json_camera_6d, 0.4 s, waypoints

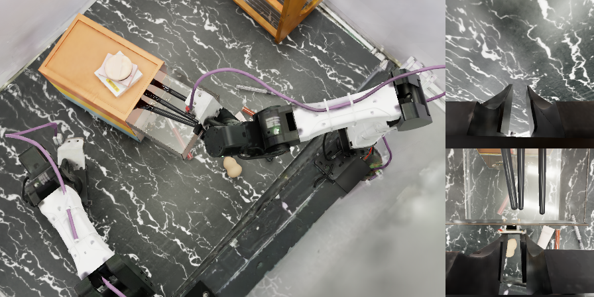R -28 -39 1111, -61 -24 75, 51 -84 15, 20. L -337 124 1173, -1 5 100, 100 -9 2, 20. Camera 1264, 0 -20 -98
{"right": {"position": [-0.028, -0.039, 1.111], "rotation": [-0.599, -0.482, -0.640, 0.515, -0.843, 0.154], "gripper": 0.020}, "left": {"position": [-0.337, 0.124, 1.173], "rotation": [-0.088, -0.995, 0.049, 0.996, -0.088, 0.018], "gripper": 0.020}}

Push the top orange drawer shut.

{"right": {"position": [-0.099, -0.075, 1.112], "rotation": [-0.553, -0.476, -0.684, 0.517, -0.840, 0.167], "gripper": 0.019}, "left": {"position": [-0.337, 0.124, 1.174], "rotation": [-0.090, -0.995, 0.049, 0.996, -0.089, 0.017], "gripper": 0.019}}
